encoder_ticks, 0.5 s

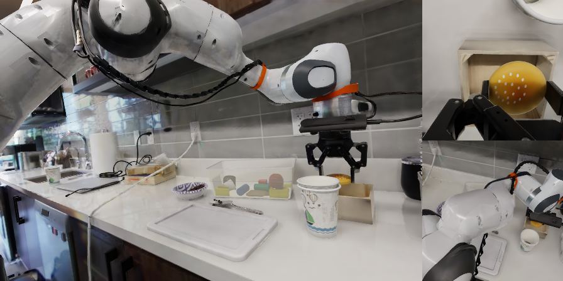R joints -31 47 -5 -67 9 118 -37, 659 -416 101, 9 1 -100, 2 100 1, 68. Camera 11 -502 268, 79 61 -5, 61 -79 -11
1692,2582,1987,1287,2145,3386,1625,68

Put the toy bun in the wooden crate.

1690,2623,1986,1341,2145,3379,1632,28
